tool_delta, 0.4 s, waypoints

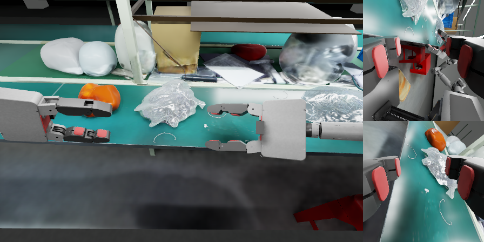R 113 482 431, -86 35 36, 8 -62 78, 106. L -257 435 401, 93 31 17, 32 -95 -1, 106. Base. Head 0 46. Camera 574, 0 72 69, 100 0 0

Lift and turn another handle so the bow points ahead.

R459503407515486448500 L500500500 B500500500
